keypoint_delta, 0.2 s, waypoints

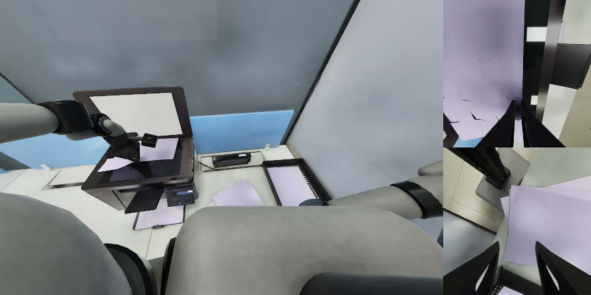R 165 565 88, -16 98 -12, -57 1 82, 49. L -326 374 298, 0 100 5, 14 5 -99, 8. Base. Camera 692, 0 72 69, 100 0 0

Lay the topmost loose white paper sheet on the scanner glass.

R500500498502500496498500504 L499525486501499496503501480 B500500500
